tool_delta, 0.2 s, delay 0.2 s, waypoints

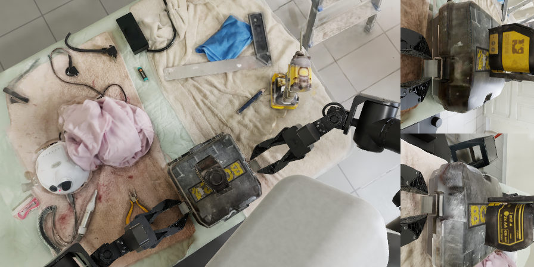R 161 1046 112, -73 55 -41, -50 -3 87, 34. L -53 1055 -15, 74 50 45, 51 1 -86, 34. Camera 1076, 0 98 19, 100 0 0

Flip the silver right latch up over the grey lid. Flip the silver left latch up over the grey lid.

R500499500500500501509 L497502501500499500509
